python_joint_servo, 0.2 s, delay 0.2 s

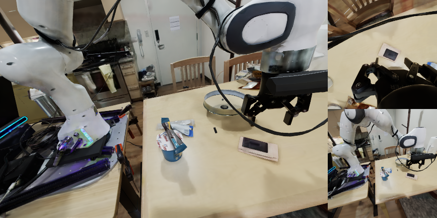R joints -15 37 -6 -99 0 138 -89, 636 -252 117, 2 -9 -100, -94 34 -5, 89. Camera 313 -495 417, 5 84 -54, 97 -17 -17
arm.servo_j([-0.266, 0.641, -0.102, -1.726, -0.005, 2.416, -1.552])
arm.gripper.move(0.089)

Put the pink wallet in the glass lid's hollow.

arm.servo_j([-0.312, 0.738, -0.065, -1.623, 0.052, 2.368, -1.585])
